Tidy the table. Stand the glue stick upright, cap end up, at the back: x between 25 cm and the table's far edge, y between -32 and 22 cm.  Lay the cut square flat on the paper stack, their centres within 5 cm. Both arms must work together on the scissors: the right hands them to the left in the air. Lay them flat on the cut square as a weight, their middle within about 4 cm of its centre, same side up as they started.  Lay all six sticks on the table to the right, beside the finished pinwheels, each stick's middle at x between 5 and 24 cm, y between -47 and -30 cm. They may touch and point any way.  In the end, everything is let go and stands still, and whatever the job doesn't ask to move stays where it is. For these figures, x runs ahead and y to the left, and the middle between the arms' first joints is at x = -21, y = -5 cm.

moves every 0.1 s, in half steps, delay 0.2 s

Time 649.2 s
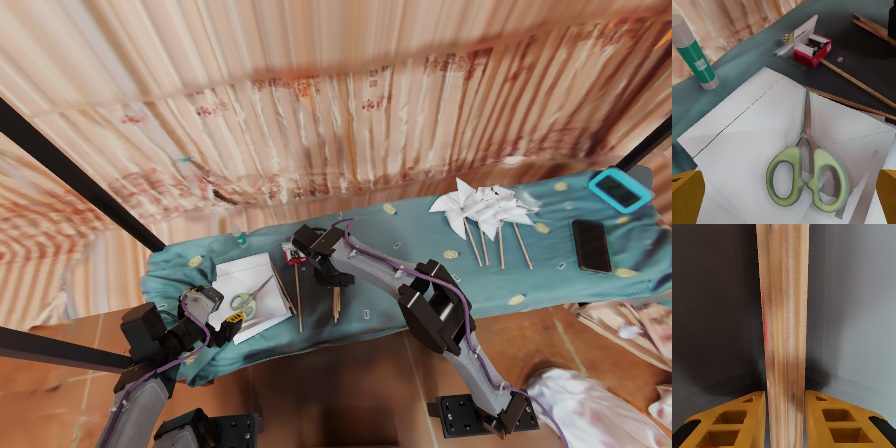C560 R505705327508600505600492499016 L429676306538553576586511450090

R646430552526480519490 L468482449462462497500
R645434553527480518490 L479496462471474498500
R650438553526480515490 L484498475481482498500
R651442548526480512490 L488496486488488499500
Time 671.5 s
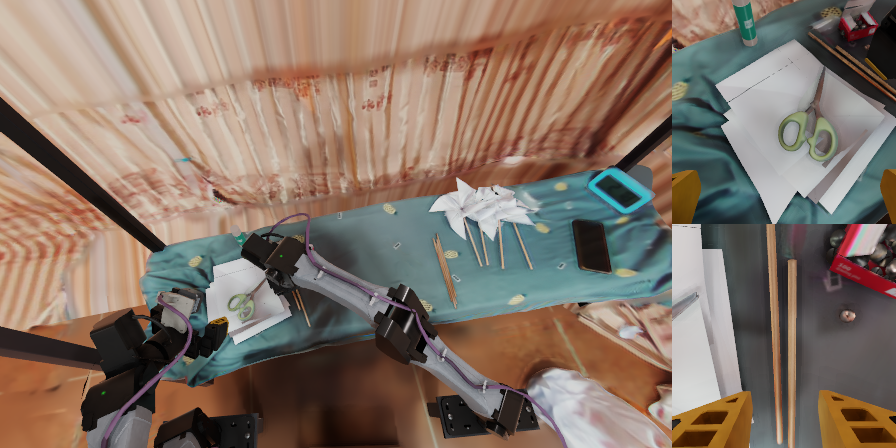C560 R466696323491598520592500540031 L424670299522567570595502468092

R498506499
R498506499
R500506497
R498506499
R498506499
R498506499
R500526500
R501546498
R501556498
R496546502
R487526508504500508500
R487522508504500508500
R491522506504500505500
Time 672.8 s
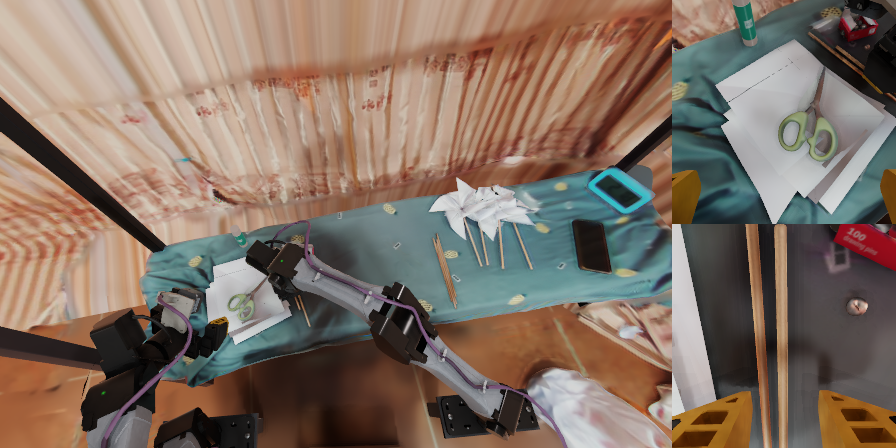C560 R468704322495598518592498540031 L424670299522567570595502468092

R491516506502500507500
R493516502
R496516502
R496514502
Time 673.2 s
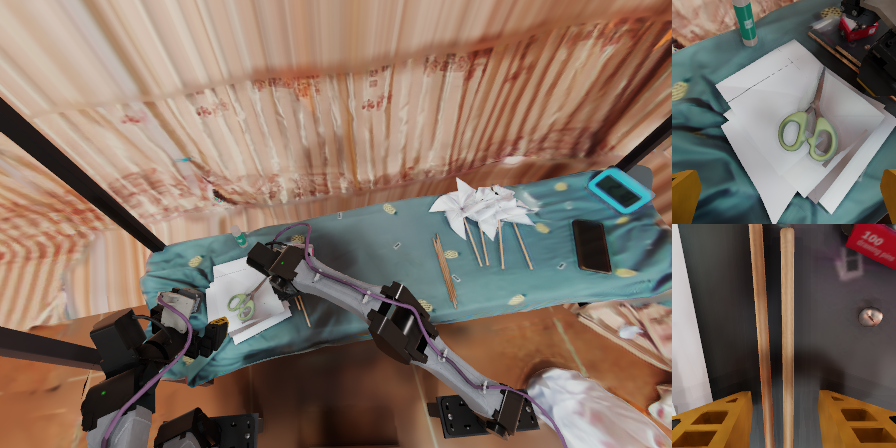C560 R467706322493598519592499540031 L424670299522567570595502468092

R496514502
R497514500
R497514500
R497514500
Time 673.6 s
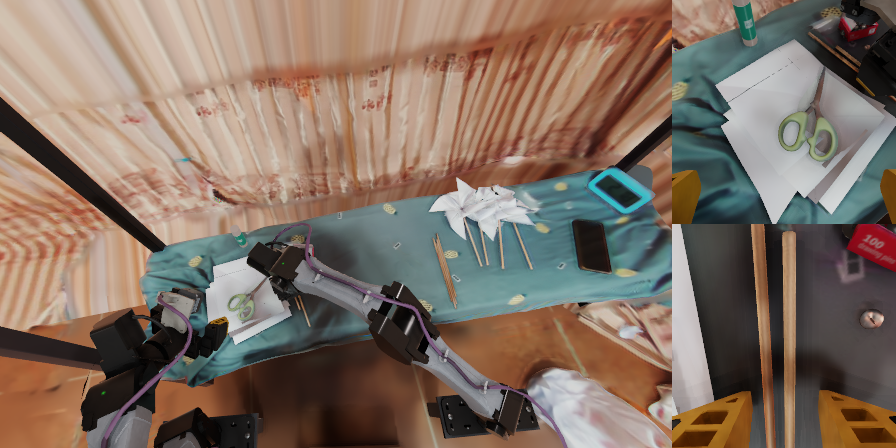C560 R467706323492598520592500540031 L424670299522567570595502468092

R498514499
R501514498
R502514497
R502514497
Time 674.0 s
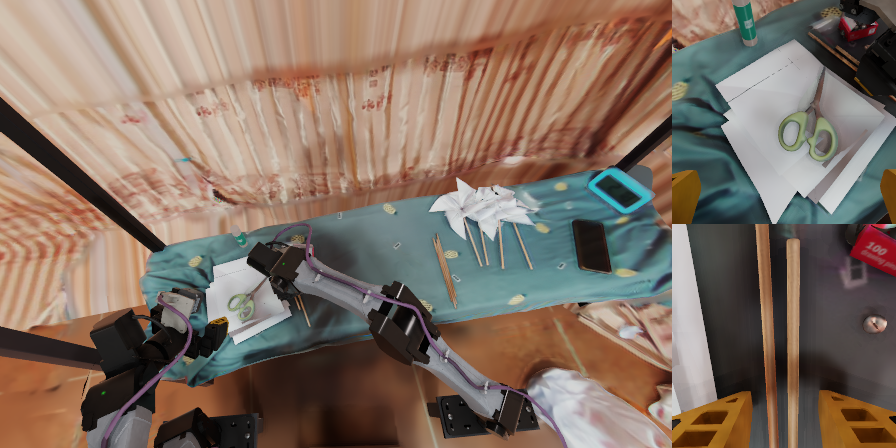C560 R467706323491597520592501540031 L424670299522567570595502468092

R502514497
R502512497
R502512497
R502514497498500499468
R502512497498500499468
R504512495497498498488
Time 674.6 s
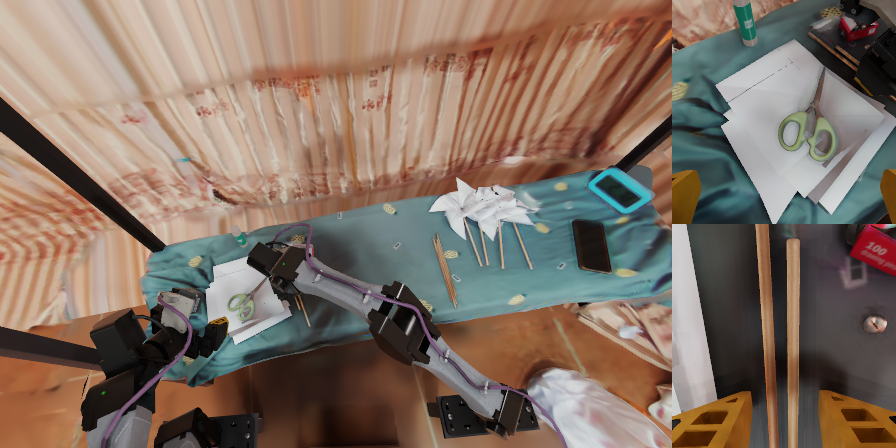C560 R466706323490597521592501540021 L424670299522567570595502468092

R502512494497498498494
R502512494497498498494
R504512495497498498493
R507492488
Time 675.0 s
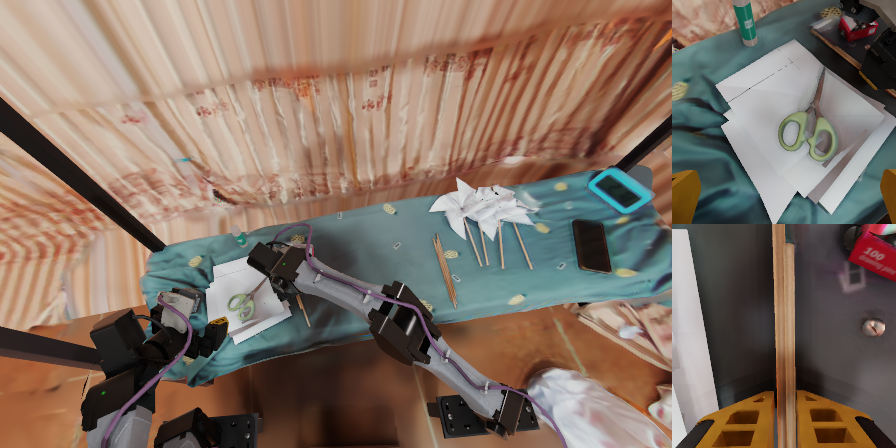C560 R466706323490597521592501539007 L424670299522567570595502468092

R509474482
R514452468
R521428456
R528406446
R525384436
R515380444
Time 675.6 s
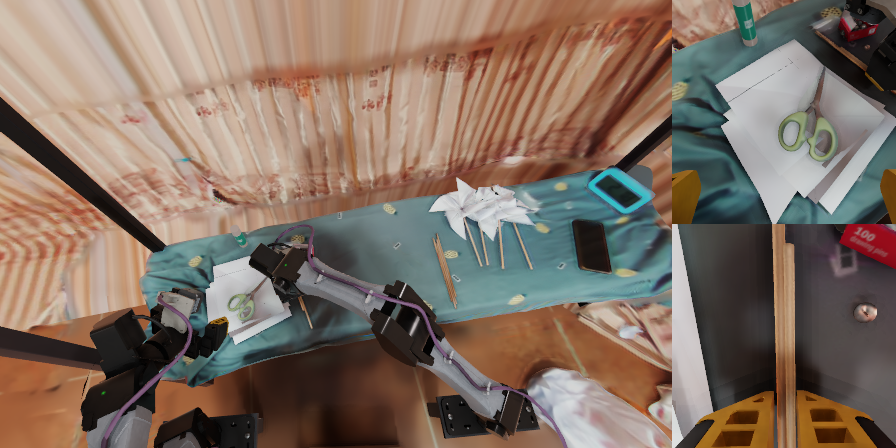C560 R470705320493598519592499539007 L424670299522567570595502468092

R509384454504500505493
R508408473504502505493
R510432483
R510446490
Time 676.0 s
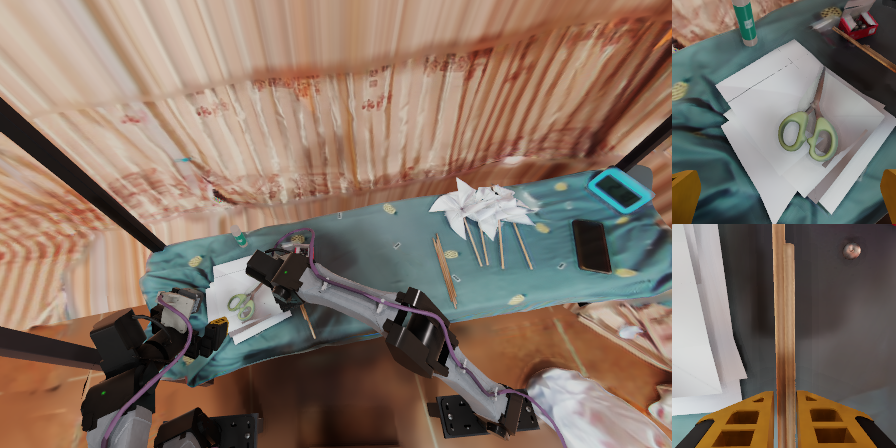C560 R471695313492598519592500540007 L424670299522567570595502468092

R509446492
R506444492
R506446492
R502448494
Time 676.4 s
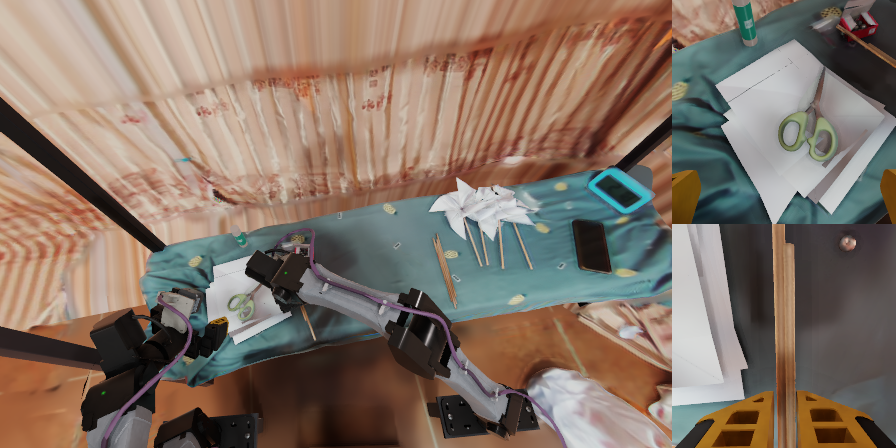C560 R472695313493598518592499539007 L424670299522567570595502468092

R500458497
R498476499
R496492502
R496500505
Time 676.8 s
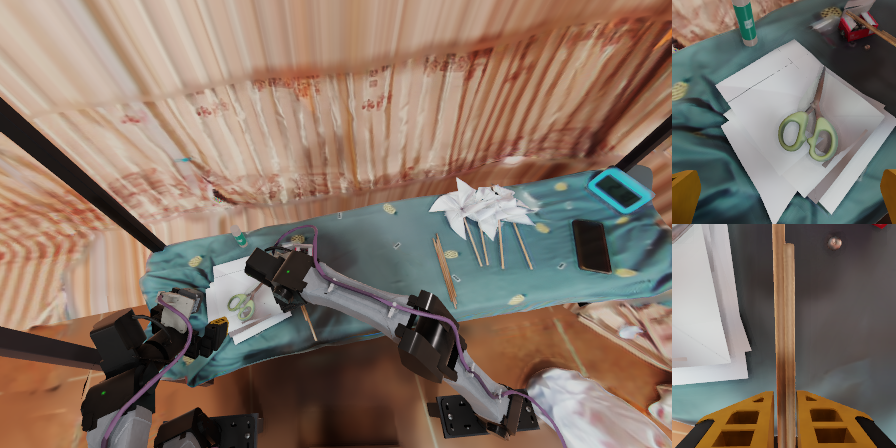C560 R472688312491598519592500539007 L424670299522567570595502468092

R495500506
R495502506
R496504505
R498506503
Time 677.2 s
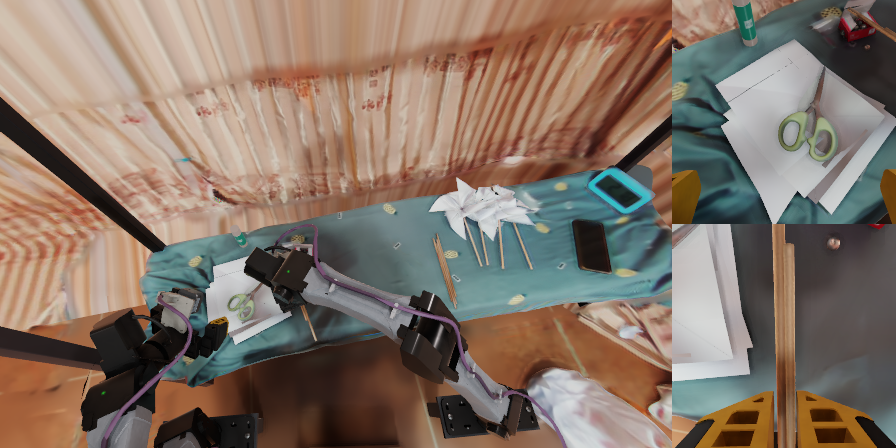C560 R472688312491598519592501539007 L424670299522567570595502468092

R498506503
R498506503
R498506503
R498506503
R498506503
R499506502
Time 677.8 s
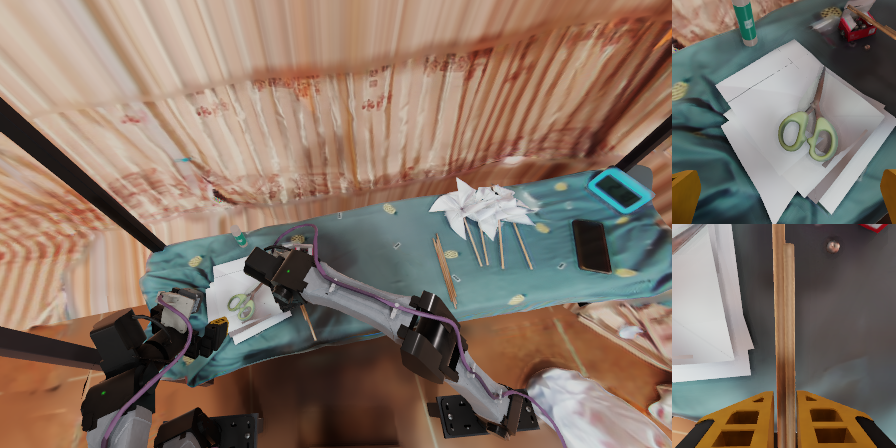C560 R472687312491598520592500539007 L424670299522567570595502468092

R499508502
R500508500
R501508498
R529508504498504499493
R558508509498508499493
R611506515498514499493
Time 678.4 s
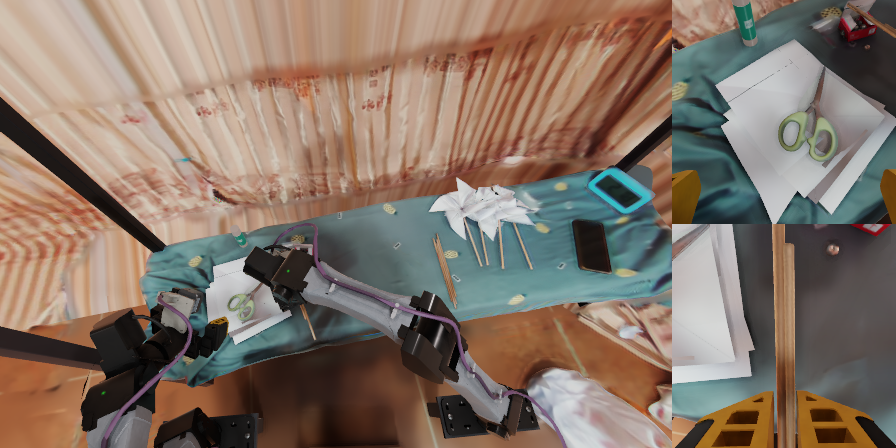C560 R472687312491597520592501539007 L424670299522567570595502468092

R643478529502520504493
R657458550508524513493
R656458559511522516493
R654480558509514514493
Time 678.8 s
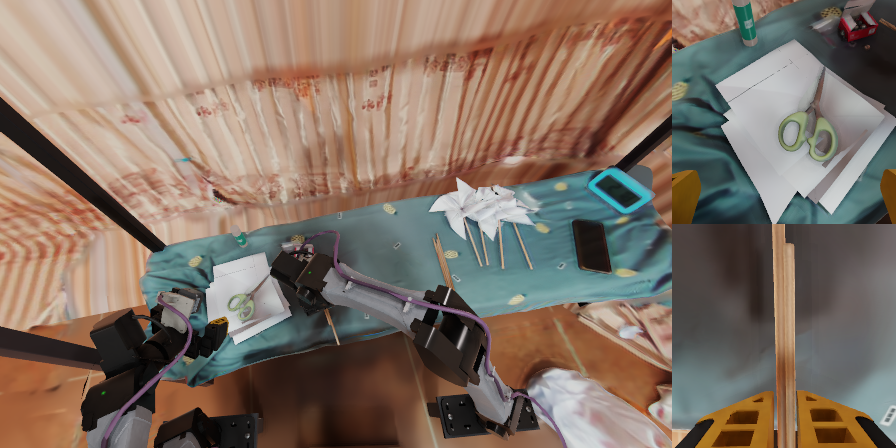C560 R494692313500599517595495530007 L424670299522567570595502468092

R653500552507508510493
R654510551504504508493 L521502518492496501500
R653510549506500509493 L541504538483492502500
R648506549504498511493 L568506569474486505500
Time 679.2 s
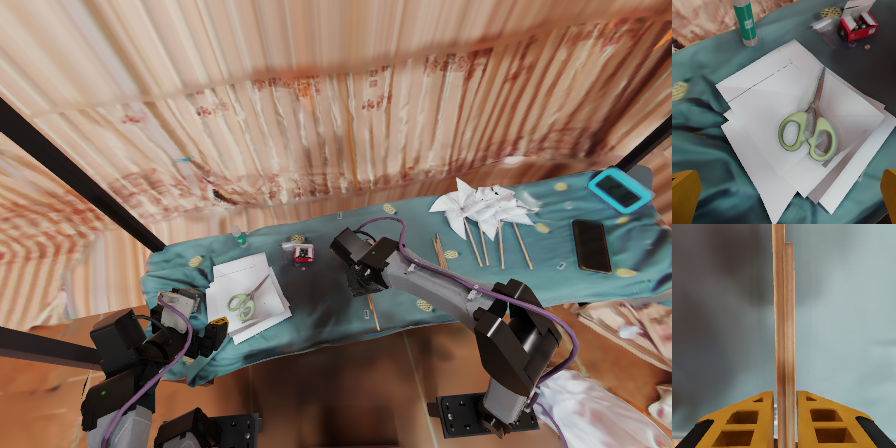C560 R523693322501598519598495517007 L424670299522568570595502468092

R645506546504496511493 L568506593467472508500
R629506541504494511493 L567508608466460512500
R614506535504492511493 L563508612468454513500
R585512524504490511493 L558510606471454516500
